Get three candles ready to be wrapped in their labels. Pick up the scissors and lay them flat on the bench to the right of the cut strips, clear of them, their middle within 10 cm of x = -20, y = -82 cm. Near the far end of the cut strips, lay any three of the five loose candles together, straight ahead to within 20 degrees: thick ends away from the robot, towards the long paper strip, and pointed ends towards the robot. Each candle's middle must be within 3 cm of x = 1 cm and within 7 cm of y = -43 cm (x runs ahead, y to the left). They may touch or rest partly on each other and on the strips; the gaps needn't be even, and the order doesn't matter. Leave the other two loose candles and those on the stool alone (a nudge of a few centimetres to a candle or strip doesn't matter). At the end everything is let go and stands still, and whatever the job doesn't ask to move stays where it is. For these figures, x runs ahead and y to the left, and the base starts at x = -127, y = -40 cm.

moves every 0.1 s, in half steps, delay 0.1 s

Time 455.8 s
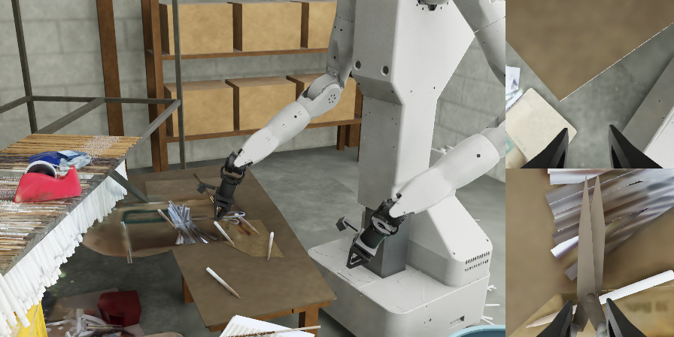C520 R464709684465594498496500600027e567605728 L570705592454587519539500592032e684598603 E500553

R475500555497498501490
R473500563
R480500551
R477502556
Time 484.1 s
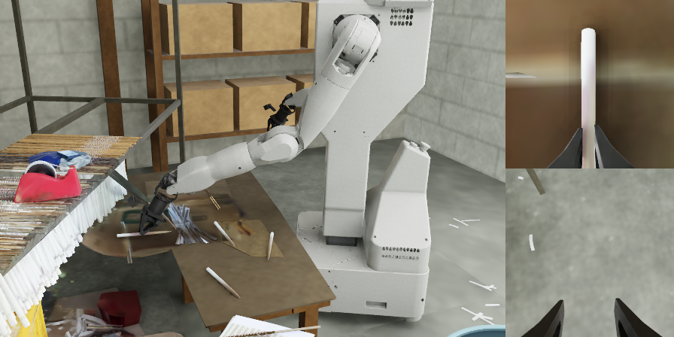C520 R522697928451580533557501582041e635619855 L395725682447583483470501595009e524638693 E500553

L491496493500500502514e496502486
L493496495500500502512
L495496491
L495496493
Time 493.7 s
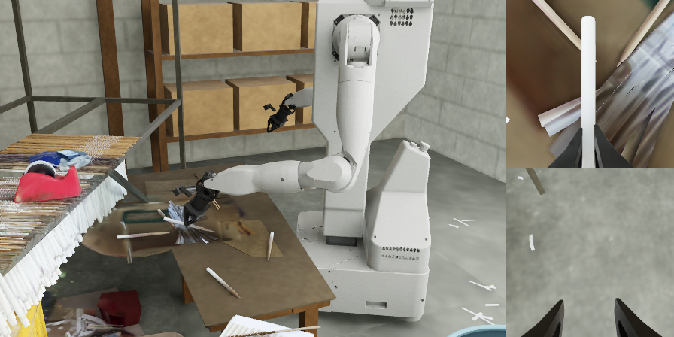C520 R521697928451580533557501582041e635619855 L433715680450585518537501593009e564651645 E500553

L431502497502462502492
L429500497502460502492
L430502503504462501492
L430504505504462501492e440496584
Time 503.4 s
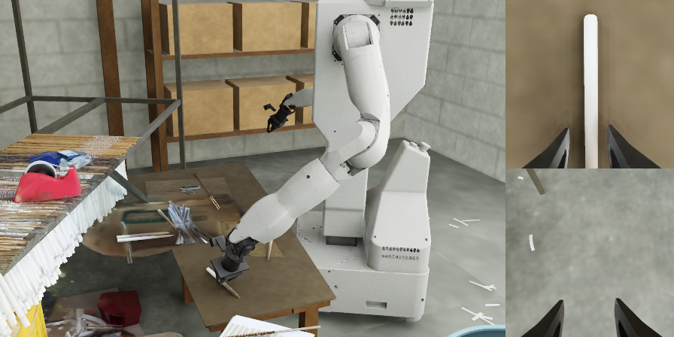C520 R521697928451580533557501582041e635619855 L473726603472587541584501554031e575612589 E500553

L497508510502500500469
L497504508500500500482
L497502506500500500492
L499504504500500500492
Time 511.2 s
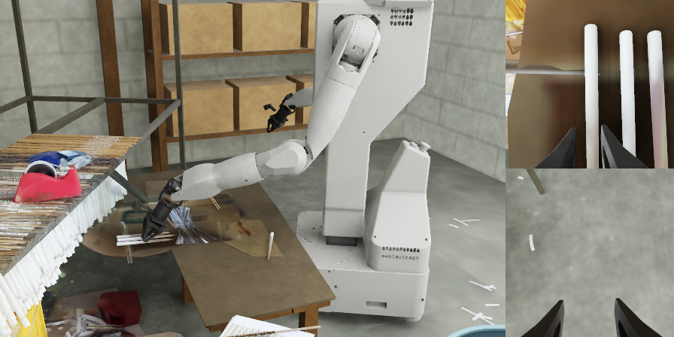C520 R521697928451580533557501582041e635619855 L399719668443580482470500595021e536646667 E500553

L571448501500512502511
L598448491500514498507
L603446485498514498500
L598440491500514498500
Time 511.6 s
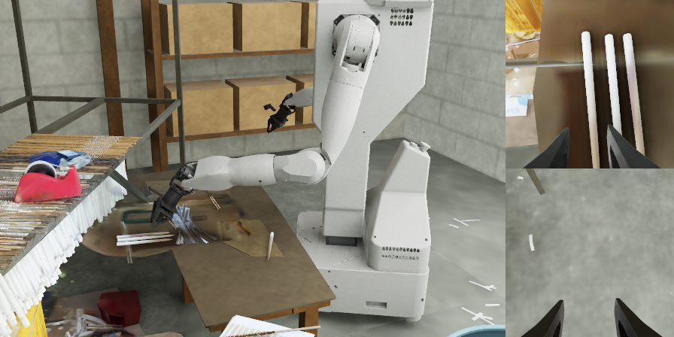C520 R522697928451580533557501582041e635619855 L413706668441579487478500598031e551651659 E500553

L590436496500514500500
L578444498500512500500e572502436
L570452497500510500500e560496432
L541476491498506498500
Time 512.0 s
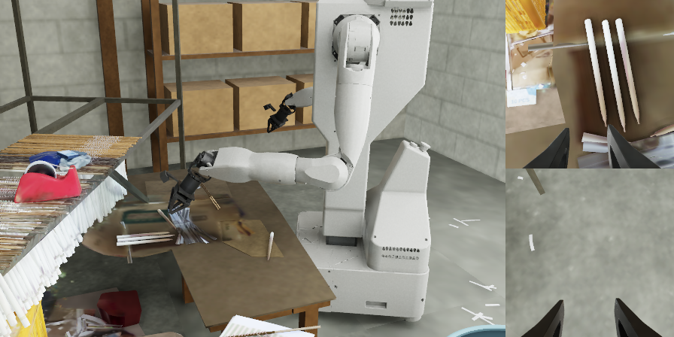C520 R522697928451580533557501582041e635619855 L428694669440580493486498599031e565653650 E500553

L519496491
L508510497
L503506506
L503504506
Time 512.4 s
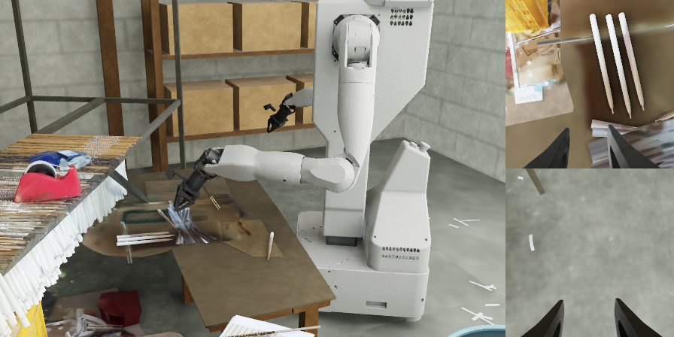C520 R522697928451580533557501582041e635619855 L430693666440580491487501599031e568652645 E500553

L503504506
L503506506
L502504504
hold
hold
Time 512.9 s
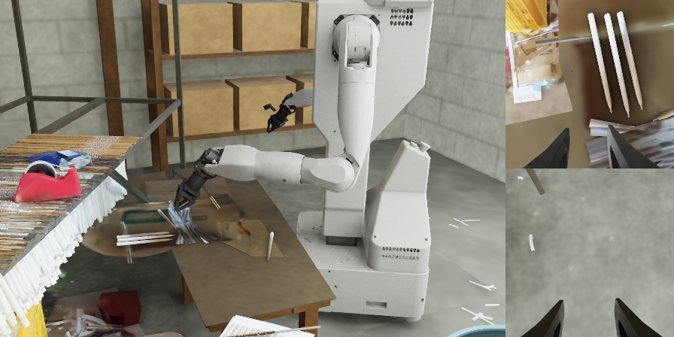C520 R522697928451580533557501582041e635619855 L430693667440580492487500599031e568652646 E500553

hold
hold
hold
hold
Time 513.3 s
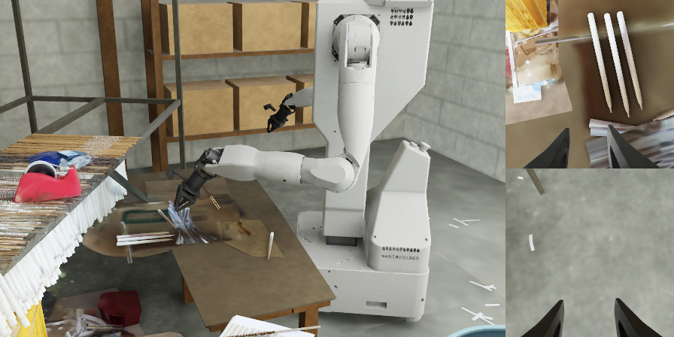C520 R522697928451580533557501582041e635619855 L430693667440580492487500599031e568652646 E500553

hold
hold
hold
hold
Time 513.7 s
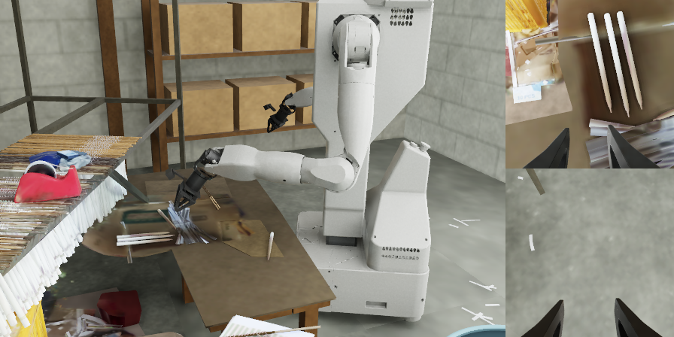C520 R522697928451580533557501582041e635619855 L430693667440580492487500599031e568652646 E500553

hold
hold
hold
hold
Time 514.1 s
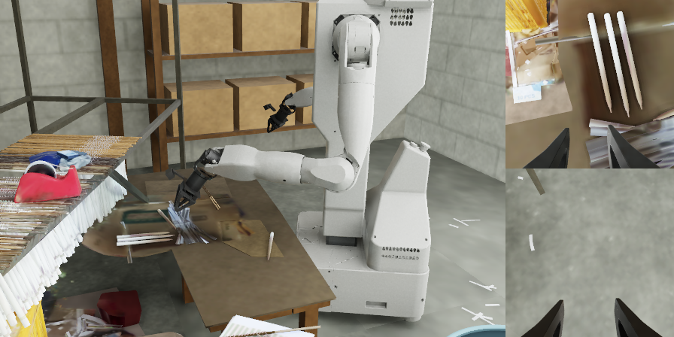C520 R522697928451580533557501582041e635619855 L430693667440580492487500599031e568652646 E500553

done
